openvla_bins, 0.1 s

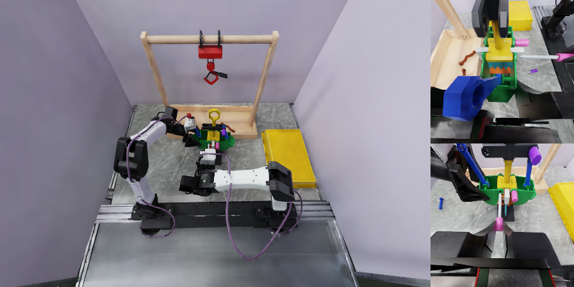R -37 82 850, 4 -68 73, 100 6 0, 16. L -82 -28 956, 94 21 26, -5 85 -52, 70. Camera 968, 0 -53 -85

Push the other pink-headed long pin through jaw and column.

128 127 129 128 128 128 0 127 129 129 127 127 127 83
